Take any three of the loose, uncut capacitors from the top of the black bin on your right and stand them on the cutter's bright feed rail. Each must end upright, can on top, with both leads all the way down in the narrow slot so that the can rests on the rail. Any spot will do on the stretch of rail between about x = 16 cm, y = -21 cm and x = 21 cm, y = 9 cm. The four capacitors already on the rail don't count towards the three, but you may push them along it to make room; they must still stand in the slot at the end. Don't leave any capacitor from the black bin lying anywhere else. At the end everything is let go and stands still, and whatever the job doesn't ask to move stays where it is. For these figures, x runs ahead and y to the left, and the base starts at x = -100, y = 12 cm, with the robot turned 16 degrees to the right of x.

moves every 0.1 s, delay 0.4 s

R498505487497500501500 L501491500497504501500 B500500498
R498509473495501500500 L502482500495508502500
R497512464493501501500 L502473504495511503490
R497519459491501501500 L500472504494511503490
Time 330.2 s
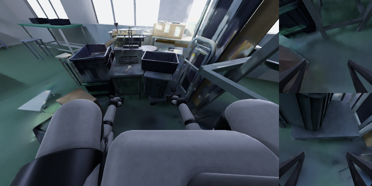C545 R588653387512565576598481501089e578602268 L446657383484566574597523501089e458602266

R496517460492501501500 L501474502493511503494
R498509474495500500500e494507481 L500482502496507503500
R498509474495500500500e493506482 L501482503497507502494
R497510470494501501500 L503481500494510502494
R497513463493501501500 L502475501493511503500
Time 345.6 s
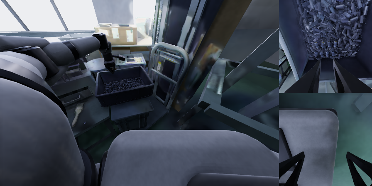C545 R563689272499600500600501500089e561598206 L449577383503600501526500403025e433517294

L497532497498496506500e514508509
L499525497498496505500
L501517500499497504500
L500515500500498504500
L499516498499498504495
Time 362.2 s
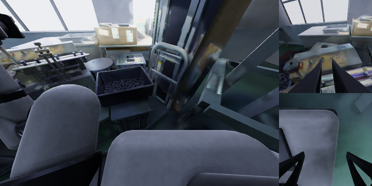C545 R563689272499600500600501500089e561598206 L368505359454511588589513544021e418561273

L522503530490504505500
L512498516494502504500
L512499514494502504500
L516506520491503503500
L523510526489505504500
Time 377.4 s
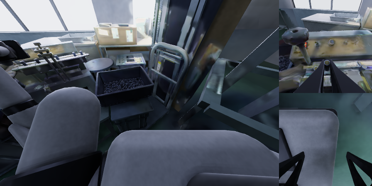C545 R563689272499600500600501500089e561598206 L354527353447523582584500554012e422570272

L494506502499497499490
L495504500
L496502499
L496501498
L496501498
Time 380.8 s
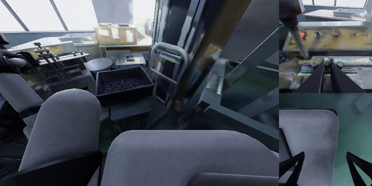C545 R563689272499600500600501500089e561598206 L352539355444524579581500558012e426575272

L500507500
L500507500
L500507499
L500506499
L500506500
L500500500500500500490
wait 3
L500501500500500500514
L500501501500500500511
L500501500500500500509
L500496500
L501495501
L501495501
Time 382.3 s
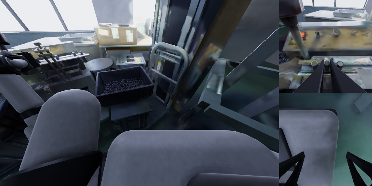C545 R563689272499600500600501500089e561598206 L352540355444524579581500558017e426575271

L504482493502505502500
L508468486504510503500
L510449482505512505500
L513444486505512505500
L517442497504510506500
L520441507503509506500
L527448525500508507500
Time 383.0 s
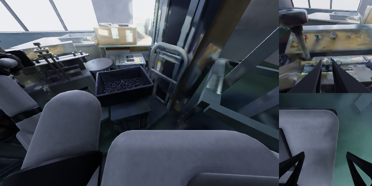C545 R563689272499600500600501500089e561598206 L353533351450520584586499551021e424574269

L530459536497505507500
L527479537494503506500
L521487529494502505500
L518493526493501505500
L513494517496501503500
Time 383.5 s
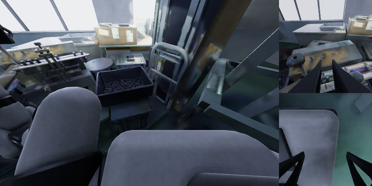C545 R563689272499600500600501500089e561598206 L363509355462514592593507537021e417562270

L513497516495502503500
L515502521493502504500
L523506528491503505500
L513500516494501503500
L513500514494502503500
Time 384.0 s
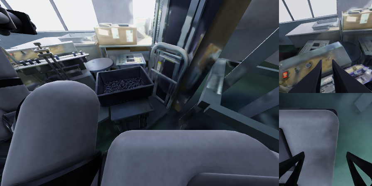C545 R563689272499600500600501500089e561598206 L374506370466522591594517531021e415551276

L516505517492503504500
L523511523490505505500
L513506514494503503500e498482501
L513503512494503503500e498480500
L517507516492504504500
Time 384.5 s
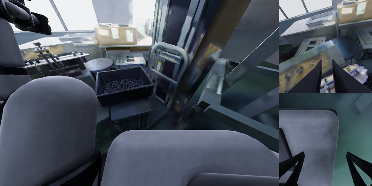C545 R563689272499600500600501500089e561598206 L385511382470534589594527521021e415544279

L524511520490507504500
L523512518490507504500
L522511516490507504500
L520508514492507504500
L521510513491508503500
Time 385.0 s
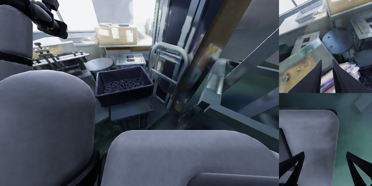C545 R563689272499600500600501500089e561598206 L395520391476548585594534508021e415535282

L524514513490509503500
L523512512492508502500
L524512510492509502500
L525516510490510502500
L522513508491508502500
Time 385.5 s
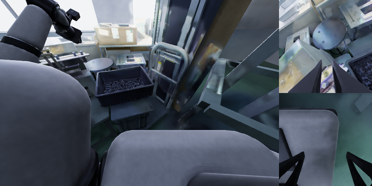C545 R563689272499600500600501500089e561598206 L404528398482561577591540490021e418526285

L523513507491509502500
L525516506490511502500
L521514505492509501500
L521516504492509501500
L522519502490511502500
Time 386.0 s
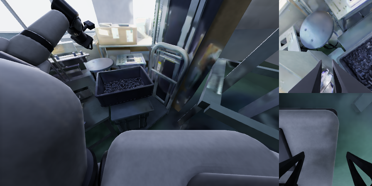C545 R563689272499600500600501500089e561598206 L415539402490574567587539470021e424520289

L520516502492509501500
L522516500492509501500
L522520498489511502500
L518517499491509501500
L519518497492510501500
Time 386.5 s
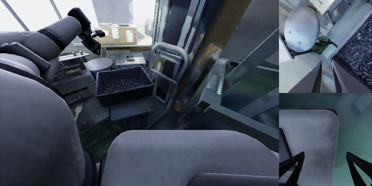C545 R563689272499600500600501500089e561598206 L425549403498584554579534449021e430516293

L520521494490512502500
L516518495491509501500
L517519494491509501500
L517522491490512502500
L514518492492509502500
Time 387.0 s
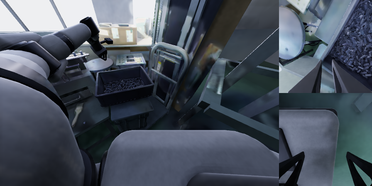C545 R563689272499600500600501500089e561598206 L434559401504592539569526432021e434516296

L513520491492509502500
L513526487489511503500
L511522489491509502500
L512524489492509503500
L510528485490511505500
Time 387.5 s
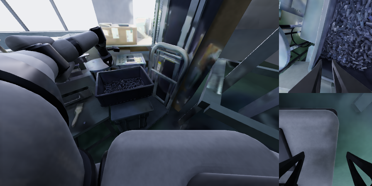C545 R563689272499600500600501500089e561598206 L441569397507597523555516418021e438517298

L510526486491510503500
L509527487492510504500
L504530485492511507500
L503528486493510506500
L503530489495511505500e504504501
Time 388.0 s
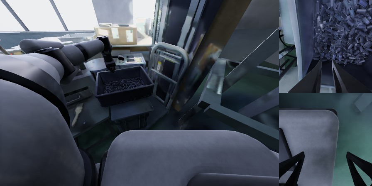C545 R563689272499600500600501500089e561598206 L446581391503600507540505408021e440520299

L499528492497511507500e504503501
L498525495498509507500
L500513499500506504500
L498512501500505503500
L495515501500504504500
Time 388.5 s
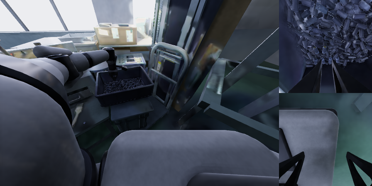C545 R563689272499600500600501500089e561598206 L447596384492600495523497403021e441523300

L496517501500504504500
L498515501500504503500
L499511501501503503500
L498509501501502503500
L498509501500502503500
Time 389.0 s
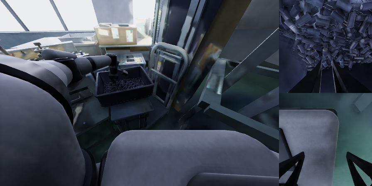C545 R563689272499600500600501500089e561598206 L445603385483599496514498401021e442525301

L500509501500503502500
L499510501500503502500
L499507500
L500504500
L501502500
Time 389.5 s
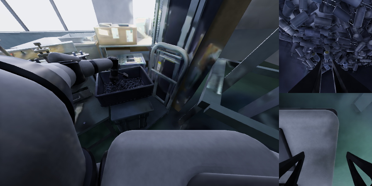C545 R563689272499600500600501500089e561598206 L444606385479598498511500401021e443527302

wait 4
L499509499
L498516498
L499518498
L499514499
L501507500
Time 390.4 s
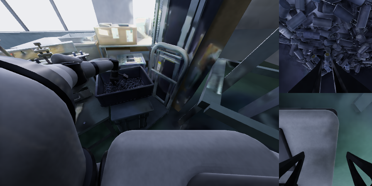C545 R563689272499600500600501500089e561598206 L444608386478597498509500400021e443528302

L501503501
L501503501501500499478
L501503501500500499478
L501504499499500500489
L500503498499500500489
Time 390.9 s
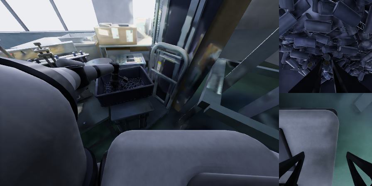C545 R563689272499600500600501500089e561598206 L443614385477597498508500400021e444531302

L501503498500500499489
L500495498
L501488498
L498471499
L497455501
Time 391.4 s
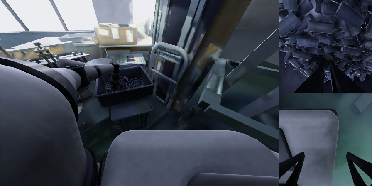C545 R563689272499600500600501500089e561598206 L443614386477597499508501400012e444531302

L496463505
L496481504
L497497499
L498500498
L498499498
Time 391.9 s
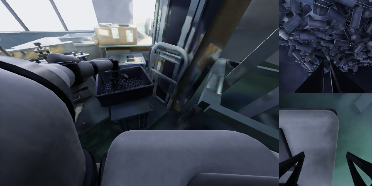C545 R563689272499600500600501500089e561598206 L444603386478598500507502400012e442527301

L498499498
L498499499
hold
hold
hold
L509495494500495497490
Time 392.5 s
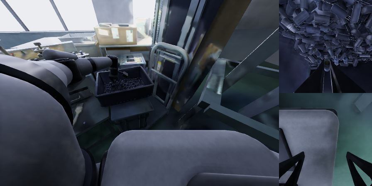C545 R563689272499600500600501500089e561598206 L444603386478598499507501400012e442525301

L520492487499491494490
L530490488500488492490
L534489492502486492490
L525493496502490494490
L527491504504491493490
L532487511506487491490
L527492508504492494490
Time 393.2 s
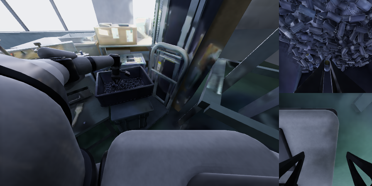C545 R563689272499600500600501500089e561598206 L452601380487599495523498403012e441524300

L526493512506494494490
L524489520509489493490
L517491516506492495490
L516488519508494495490
L512482528512490495490
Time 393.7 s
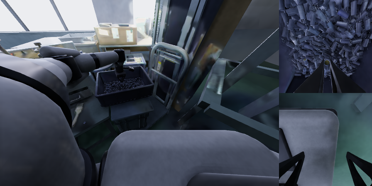C545 R563689272499600500600501500089e561598206 L463596381499600499541500409012e442523301

L508475535516488495490
L506475535516489496490
L498476532515489498490
L495474531515490498490
L488471530516489499490
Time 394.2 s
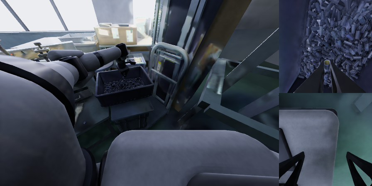C545 R563689272499600500600501500089e561598206 L470588393507598517556510418012e445526304

L483470528516488500490
L479471524516489500490
L478470522516489500490
L474469517516489500490
L470468514516488499490
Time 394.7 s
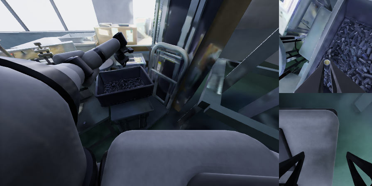C545 R563689272499600500600501500089e561598206 L467573409505589545572528436012e447529306

L469468510516488498490
L462470506515487498490
L462472501515488498490
L462472498515488497490
L460473493515488496490
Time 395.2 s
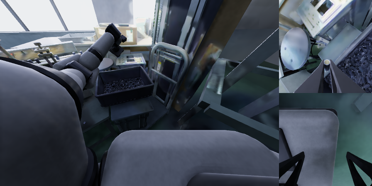C545 R563689272499600500600501500089e561598206 L455555418495572569582542462012e445533305

L459474490514488495490
L458476486514489494490
L458476483514489494490
L463481482513490495490
L469487482511491495490
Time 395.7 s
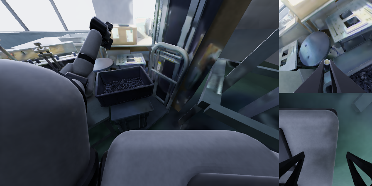C545 R563689272499600500600501500089e561598206 L436538418483551584590543492012e440542303

L473489484509493494490
L474490482509493494490e497514493
L474489480510492494490
L472491479509492494490
L481496487505495496490
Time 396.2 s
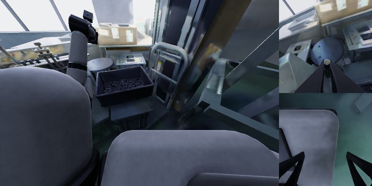C545 R563689272499600500600501500089e561598206 L415525409471533590593531518012e437553299

L486499486505496496490
L481498479507493494490
L471498473508490493490
L484502484504495495490
L486508484503495495490
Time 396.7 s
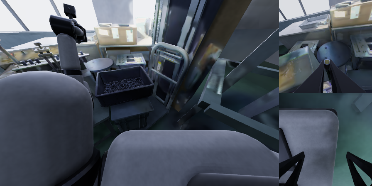C545 R563689272499600500600501500089e561598206 L405520401465524591593521530012e437558297

L481511477504492493490
L477513474504490493490
L486512483502493495490
L493514490500494496490
L494516491499494496490
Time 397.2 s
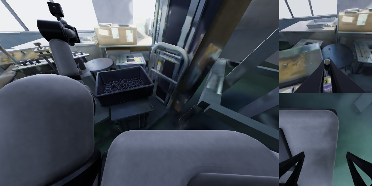C545 R563689272499600500600501500089e561598206 L396519391457519588590509542012e439564295

L495518492498495496490
L493515492498495497490e514507503
L494511493499495498490e514506504
L498509495500497498490
L497509495500497498490
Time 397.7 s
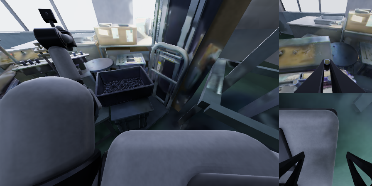C545 R563689272499600500600501500089e561598206 L391525384450521584586502550012e443569295

L495510494499496498490
L495510494499496498490
L496508495499497498490
L495506496
L495504496e506502502
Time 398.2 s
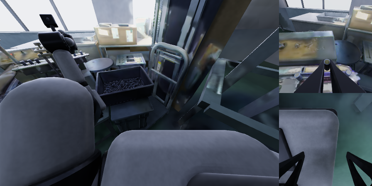C545 R563689272499600500600501500089e561598206 L390529382447524581584500554012e447571296

L496503497e506502502
L499502499
hold
L499501498
hold
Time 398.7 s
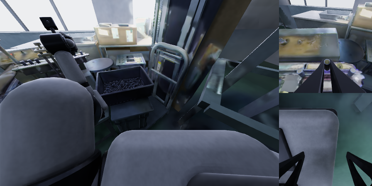C545 R563689272499600500600501500089e561598206 L389531381445526579582500557012e449572296

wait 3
L499503500
L498506500
L497507501
L497508501
L499506501
L500508500
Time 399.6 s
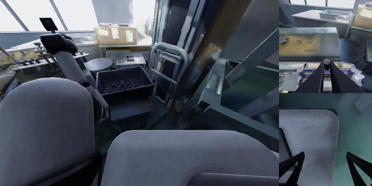C545 R563689272499600500600501500089e561598206 L389532381445526579582499557012e449572296

L499509500
L499509500
L499507500
L500508500e507506499
L500509500e508506499
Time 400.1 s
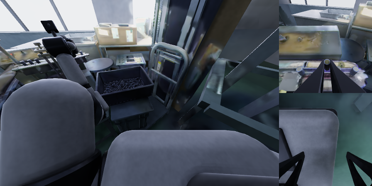C545 R563689272499600500600501500089e561598206 L388534381444526579582499558012e450573295

L500508501
L500508500
L499508500
L499507500
L499507500
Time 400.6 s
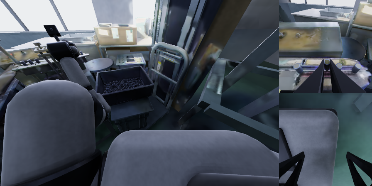C545 R563689272499600500600501500089e561598206 L388538381445526579582499558012e452576295

L499507500
L500508500
L500509500
L499509500
L499508500
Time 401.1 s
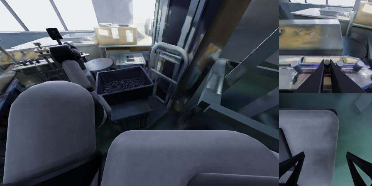C545 R563689272499600500600501500089e561598206 L388540381445526579582499558012e453577294

L499507499
L499507499
L499507500
L499507500
L500507500
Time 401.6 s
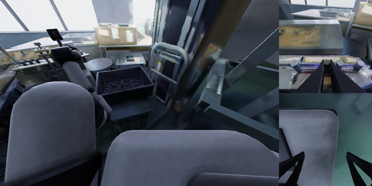C545 R563689272499600500600501500089e561598206 L388541381444524580582499558012e453578293

L500507500
L500500500500500500490
hold
hold
hold
L500501500500500500514
L500501500500500500511
L500500500500500500509
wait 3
L502496496
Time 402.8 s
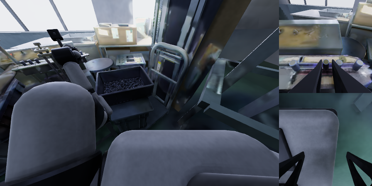C545 R563689272499600500600501500089e561598206 L388541381445524580582499557021e453578293

L506492492
L512483486
L516473483
L518459485
L518452489
L513459495503501503500
L506475498503500503500
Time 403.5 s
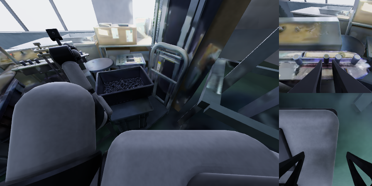C545 R563689272499600500600501500089e561598206 L391540377445527579582498557021e453578293

L502491500
L503494501
L503494501
L503494501
L502494500
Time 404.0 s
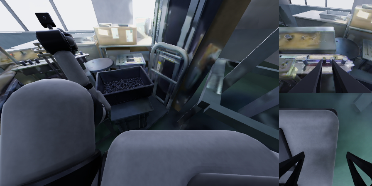C545 R563689272499600500600501500089e561598206 L395528372445526579582498558021e452574296

L501496500
L501497500
L501498500
L500498500
L500498500
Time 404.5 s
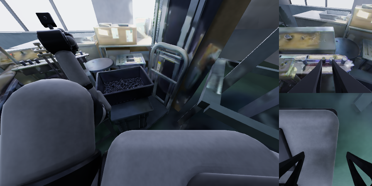C545 R563689272499600500600501500089e561598206 L396528373445526579582499557021e452574296

L500498500
hold
hold
hold
hold
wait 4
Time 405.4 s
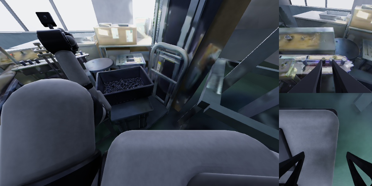C545 R563689272499600500600501500089e561598206 L396527373445525579582499557021e452574296

hold
hold
hold
hold
hold
